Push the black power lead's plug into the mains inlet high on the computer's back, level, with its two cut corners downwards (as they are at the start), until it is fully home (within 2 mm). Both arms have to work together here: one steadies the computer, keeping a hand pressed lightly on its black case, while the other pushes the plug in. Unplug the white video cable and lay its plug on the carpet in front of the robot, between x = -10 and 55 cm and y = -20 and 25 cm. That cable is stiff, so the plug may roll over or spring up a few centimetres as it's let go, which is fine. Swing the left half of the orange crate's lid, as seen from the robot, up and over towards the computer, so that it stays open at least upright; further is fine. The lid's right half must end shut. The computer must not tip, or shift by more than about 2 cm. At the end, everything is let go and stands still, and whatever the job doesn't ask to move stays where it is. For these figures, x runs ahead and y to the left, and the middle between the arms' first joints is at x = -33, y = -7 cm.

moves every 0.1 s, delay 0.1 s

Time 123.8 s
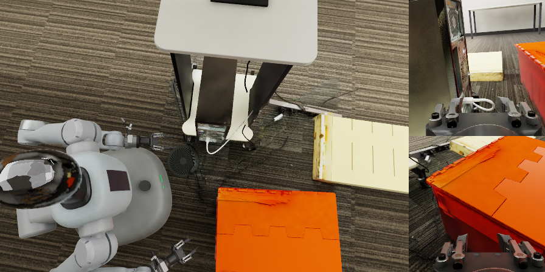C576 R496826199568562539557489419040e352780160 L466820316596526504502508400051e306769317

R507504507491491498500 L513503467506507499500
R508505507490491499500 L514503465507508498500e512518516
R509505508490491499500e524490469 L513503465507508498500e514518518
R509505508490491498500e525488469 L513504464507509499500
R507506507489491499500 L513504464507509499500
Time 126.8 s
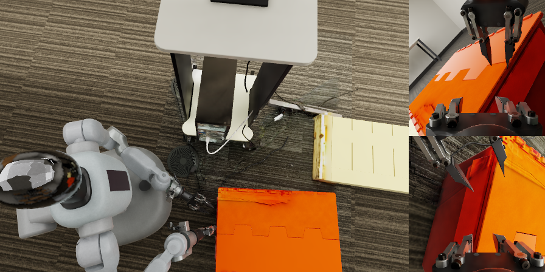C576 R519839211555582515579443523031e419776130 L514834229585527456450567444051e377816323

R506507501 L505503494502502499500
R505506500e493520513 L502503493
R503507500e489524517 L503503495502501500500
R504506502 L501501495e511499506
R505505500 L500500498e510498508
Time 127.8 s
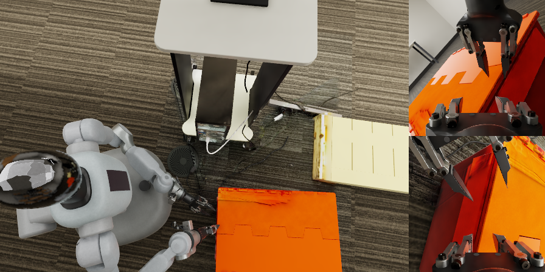C576 R523844212555582515579443524031e414790139 L516835225584528454449568447051e385816327

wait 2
R502500500
R504500499
R505500499
R506501499e497512511
R505501499e495514512
R505500500
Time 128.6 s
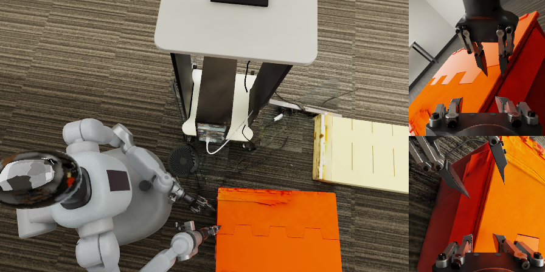C576 R525844211554583515579444524031e415791141 L516835225584528454449568447051e386816327

R506499499
R505500499
R500500500
R500500500500500500500
hold
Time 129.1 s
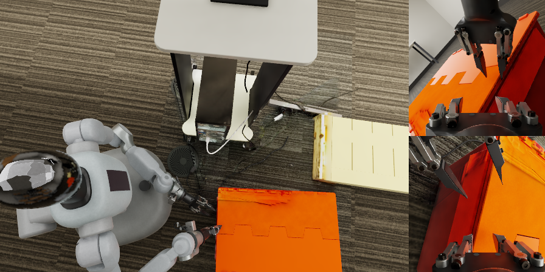C576 R525844211554583516579444524031e415793143 L516835225584528454449568447051e386816327

hold
R503499500
R505498500
R507497499
R508497499
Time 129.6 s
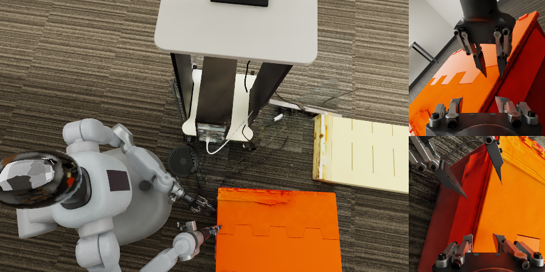C576 R525844212553584516580445524031e415793143 L516835225584528454449568447051e386816327

R508495499
R508494499e502504504
R508493499e501504504
R508492498
R509490498
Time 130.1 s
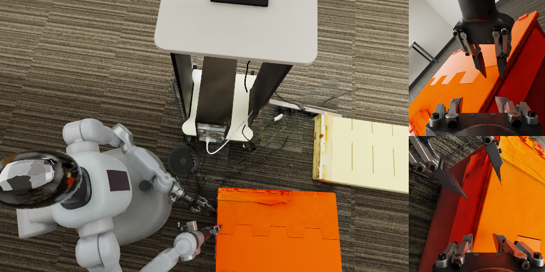C576 R525844212551584516581446525032e416794144 L516835225584528454449568447051e386816327

R509489498
R509489498
R509488498500501497500
R509485499500501497500
R509482499500500497500
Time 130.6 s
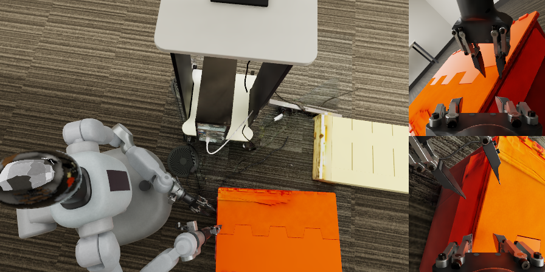C576 R525844212551585516581447524032e417794144 L516835225584528454449568447051e386816327

R508481499500500497500
R508482499500500497500
R508482499500501497500
R508482499500501496500
R508482500500500496500
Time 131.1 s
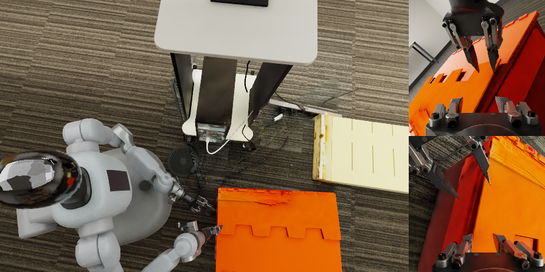C576 R526839212551585516581447524032e419794144 L516835225584528454449568447051e386816327

R508482500500500497500
R508482500
R508482500500501497500e509492494
R508486500500501497500e507493494
R508490499499500496500
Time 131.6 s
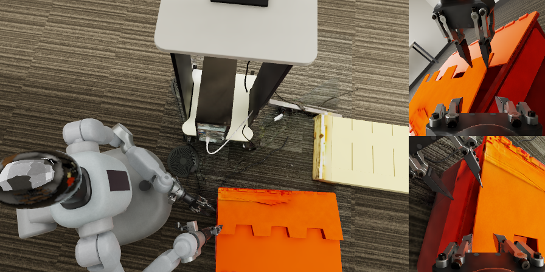C576 R526834213551585516581447524032e421792143 L516835225584528454449568447051e386816327

R508492499500500497500
R508492499500500497500
R508492499500500497500
R508492499500501497500
R508492499500501497500
R508492499500500497500
R508493499500500497500
R508493498500500497500
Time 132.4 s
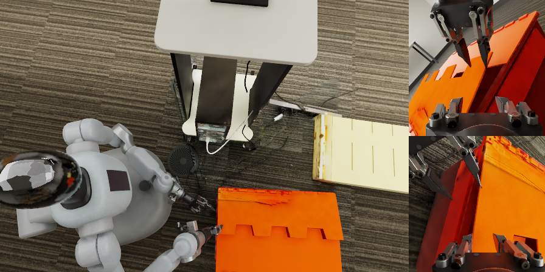C576 R526834213551585516581447524032e422791142 L516835225584528454449568447051e386816327

R508492498500501497500 L504500499
R508492498500501497500 L509500499
R508492498500501497500 L517501498
R508493498500500497500 L524501499
R508493499500500497500 L528501499e528498499
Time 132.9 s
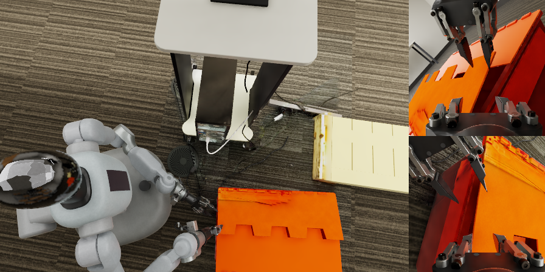C576 R526834213551585516581447524032e422791142 L520835224584527454449568448051e389816326

R508492498500501497500 L529501499e530496501
R507493498500501497500 L523500499
R506493498500501497500e501495495 L516498498
R500494497500501497500e495493493 L509493499498500501500
R494495496500500497500 L505488502497498502500e508497504
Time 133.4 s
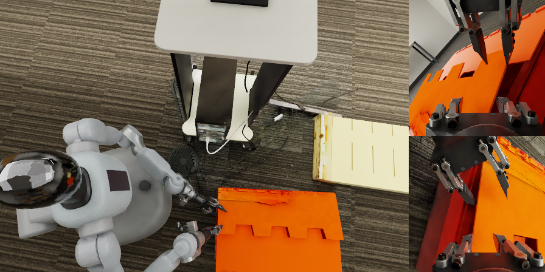C576 R526834213551584516581446524032e421791141 L530835224584528454449568447050e399815325

R484498495 L504480507493495504495e503499503
R476501496 L504471511490493504495
R476498496504502501511 L505467517487491506487
R476500494507503504511 L507460521485489506488
R480498493511505507508 L511451527484487504490
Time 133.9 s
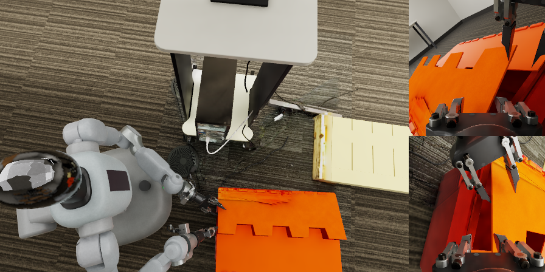C576 R519832211554582518579443522034e413788138 L529831226584533456445554436046e398815324

R488490493514507507500 L512454531484487504495e493502493
R492486491516508507500 L505469530484489506489e492501497
R492487491517508507500 L504473532485489506490
R493488490516509507500 L504476535485488506493
R492489490516509507500e482497501 L504479536484489505500
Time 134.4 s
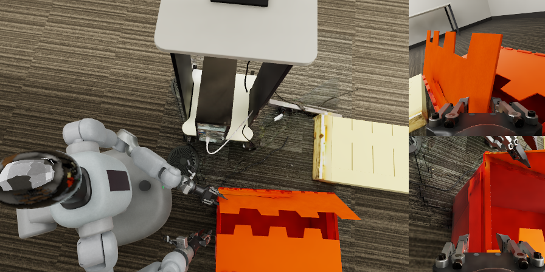C576 R509828210544583535589454498042e400792142 L532813241588533466457525413030e392817319

R491489490516509507500e482492496 L503486538484489505500e490501499
R492489487515509508500 L503491539484488506500e492500503
R493488489516508508500 L503497539485489506500
R492489490516508508500e483496501 L503502537484490505500
R492490490515508507500e482490496 L502509536484490505500e485500498
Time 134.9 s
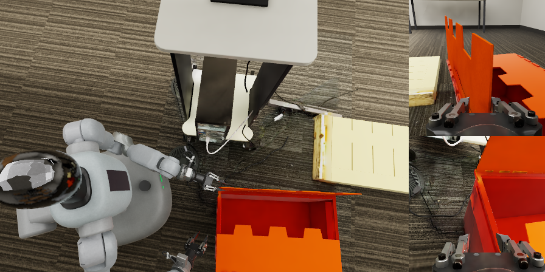C576 R503822208538575554592471474042e392792144 L534807258590533473473494404029e386817315

R493492489513508507500 L502513535483490505500e487500503
R496494492510506505500 L502518533484490505500
R496496495507504503500e489488493 L501522531484490505500
R498498497504502502500e491480485 L500524524483491504500e487499499
R499501496 L500526523483491504500e489499505
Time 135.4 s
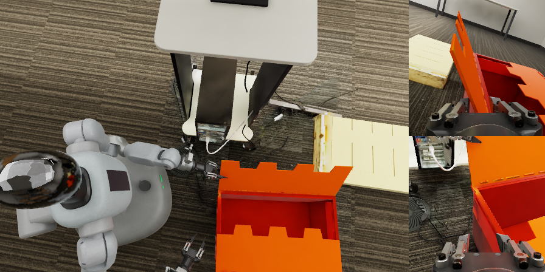C576 R500818206538567564591486461042e385789143 L536813275592533478491464407029e378817312

L500530520484491505508
Re498487490 L500531516483491504508
Re498483487 L500531511482491504512e492499498
L500533509482492504507e495499505
L500532504483493503500
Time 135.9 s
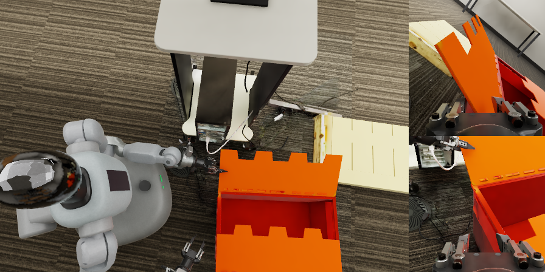C576 R500818206537567564591487461042e384783139 L536825284593533482507439421038e374817310

L499531502482492503500
Re498487491 L499531498482492504500e498500495
Re498485490 L500530496482492503500e500500502
L500529491483493503500
L499527487482493503500
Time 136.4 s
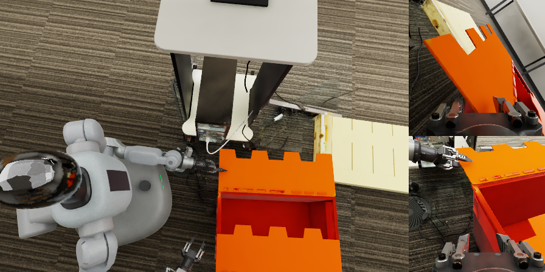C576 R500818206537567564591486461042e384780136 L537841286593533486521417449043e372817308

L499524487482492503500e502500490
L500523488483491504500e505501501
Re499491494 L500522484484493505500
Re499490494 L500520482483493504500
L501516481483492504500e510501504
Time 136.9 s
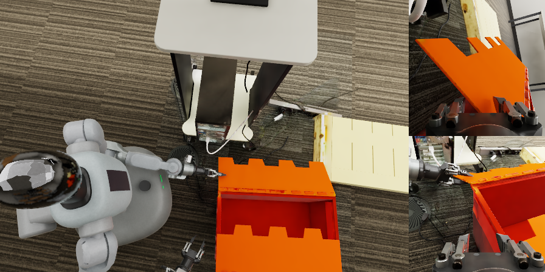C576 R500818206537567564591486461042e384778135 L536854280593536488533407481043e374817304

L501514482486494504500e511501507
L501508487491497503500
L501505491493497502500
L502504492493496501500e507501505
Re499492495 L501504491493496501500e508501509
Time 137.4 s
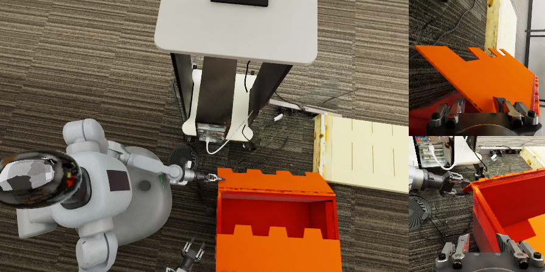C576 R500818206537567564591486461042e384777134 L536860273591539489540408504043e377817304

Re499491494 L501503493495498501500
L501502494496498501500
L501501497e508501512
L501501498497498500500e510501517
L502501498498499500500
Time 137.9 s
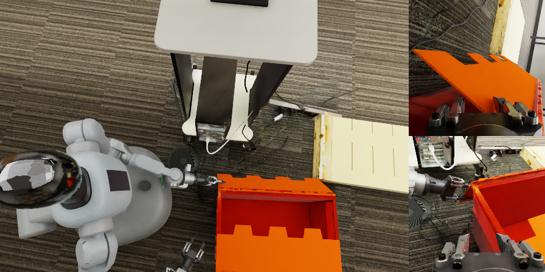C576 R500818206537567564591486461042e384775133 L536862270591540489541410514043e380818308

L501502496497498501500
Re500491495 L501502497498498501500e509500511
Re500492495 Le508500513
L501499502
L501499502
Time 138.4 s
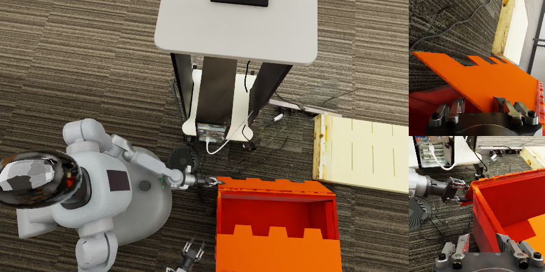C576 R500818206537567564591486461042e384773132 L536863268591541489542411518043e383818312

L501499502
L501499502
L501500502
L501500502
hold
L495497502
L489495502
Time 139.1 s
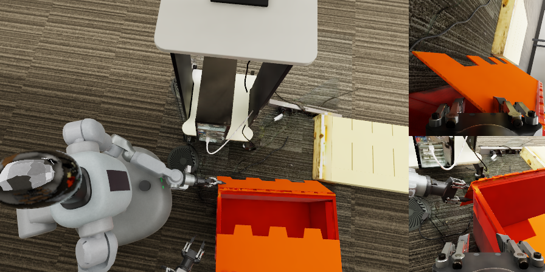C576 R500818206537567564591487461042e384773132 L536863268591541489542411518043e383818312

L477491500e486498521
L468488499e480496526
L476490497
Re500492496 L478487500502502499500
Re500491495 L474484506505503499500
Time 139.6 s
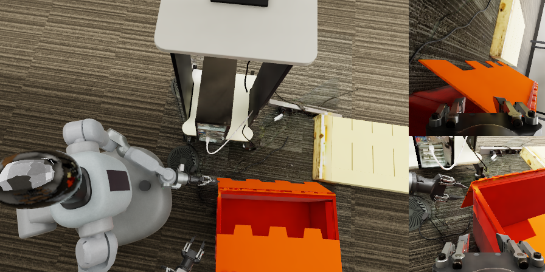C576 R500818206538567564591487461042e384773132 L526858271591540490541410516043e376816321

L473487506504503500500
L477484508506503499460
L477481513509504498460
L476480517510504498468
L484487508505503499488
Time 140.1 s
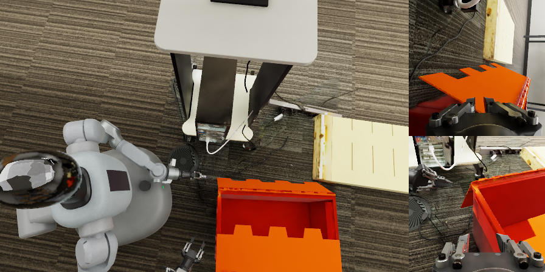C576 R500818206537567564591486461042e384771131 L515849278592539491539408502006e367813332

Re500491495 L484487508506503499500e480493506
Re500490495 L480485513509504499500e475490509
L477482521511504499500
L486486513507503499500
L485486512506503499500e482489510
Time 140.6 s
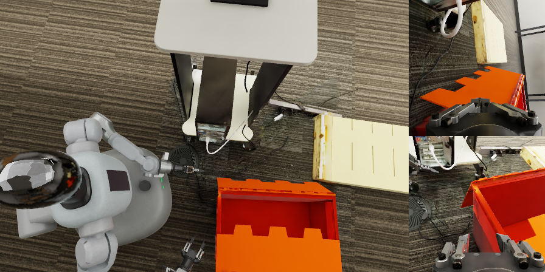C576 R500818206537567564591486461042e384769130 L506841285592538492536408485000e358807341

L480484516509504499500e477485513
L476481522511504499500
Re500490495 L485486513507503499500
R501500505e503490494 L486486512507503499500
R501502509 L483484518510504499500e484480518
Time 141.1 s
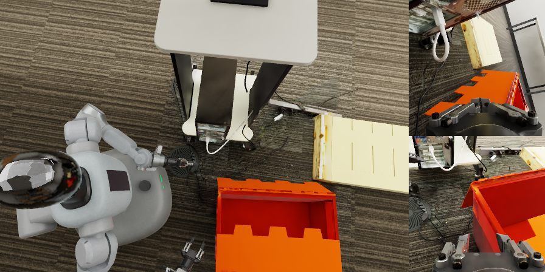C576 R500818206538567564591486461042e385768129 L499833293593536493532411469000e351800350

R499502513500498500500 L481481521512504498500e481476521
R499503524500497501500 L485481522512504498500
R501504534500497502500 L489482522513505498500
R499504535501496502500e528489489 L493483520512504498500
R499506535500495502500e530485488 L494486517510504499500
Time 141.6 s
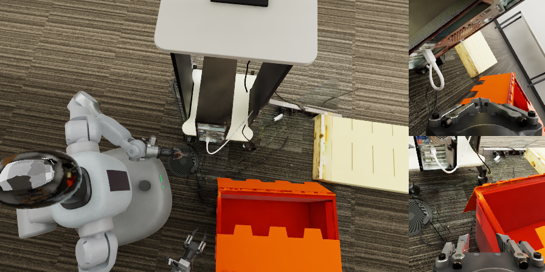C576 R502819215536568564592487463042e392766126 L492823304594533494525419448000e346788362

R499507536500495502500 L495487518510504499500
R498507540500495502500 L497486520512504498500
R497507527500497502500 L497491512508503499500
R496507527500497502500e533478491 L497492512507503500500
R499507532500497502500e544472491 L496489516509504500500e498477515
